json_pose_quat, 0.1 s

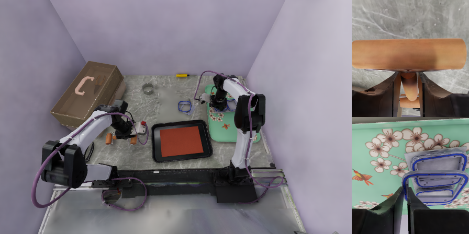R 406 -304 62, 0 -2 -100, 100 -7 0, 8. L 216 250 91, 0 -26 -97, -100 -4 1, 23. Camera -120 9 862, 50 -3 -86, -2 -100 2
{"right": {"position": [0.406, -0.304, 0.062], "rotation": [0.006, 0.733, 0.680, -0.005], "gripper": 0.008}, "left": {"position": [0.216, 0.250, 0.091], "rotation": [0.093, 0.714, -0.688, 0.093], "gripper": 0.023}}

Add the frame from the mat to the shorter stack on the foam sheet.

{"right": {"position": [0.418, -0.315, 0.050], "rotation": [0.004, 0.660, 0.751, -0.010], "gripper": 0.000}, "left": {"gripper": 0.000}}
